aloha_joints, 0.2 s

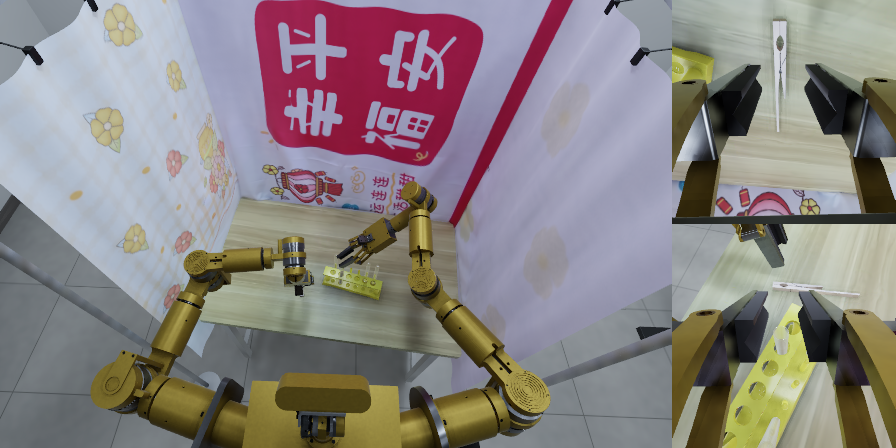R joints -13 107 153 -39 157 -105 80, 502 -40 203, -17 67 -72, 97 25 0, 23. L joints -4 89 0 -70 106 -93 -91, 452 116 104, 33 5 -94, -14 99 0, 33. Camera -109 -7 1358, 55 0 -83, 3 -100 2
[-0.064, 1.546, 0.008, -1.222, 1.853, -1.625, -1.590, 0.37, -0.230, 1.865, 2.672, -0.674, 2.748, -1.826, 1.399, 0.26]

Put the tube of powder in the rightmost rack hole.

[-0.064, 1.546, 0.008, -1.222, 1.853, -1.625, -1.590, 0.39, -0.238, 1.862, 2.674, -0.659, 2.748, -1.816, 1.391, 0.27]
